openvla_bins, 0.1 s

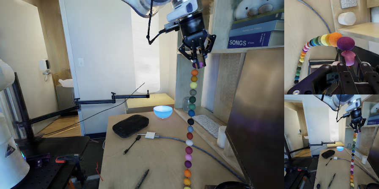R 216 -113 509, 35 87 34, 94 -33 -12, 18. Camera 456, -3 -96 -28

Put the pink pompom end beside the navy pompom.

128 128 128 128 128 128 0
